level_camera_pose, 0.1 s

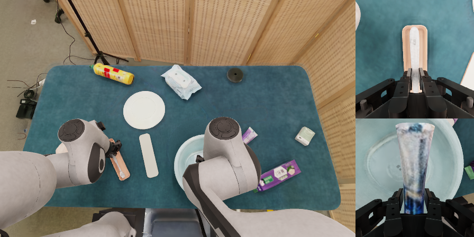R 126 744 86, 8 98 -18, 96 -12 -25, 35. L -289 808 157, 0 100 0, 86 0 51, 11. Camera 871, -1 93 37, 100 1 0
R532686271508598482596488475035 L428702289500600500586500551011

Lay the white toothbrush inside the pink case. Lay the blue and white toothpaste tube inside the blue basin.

R532686271508598482596488475000 L428704290500600500586500551000
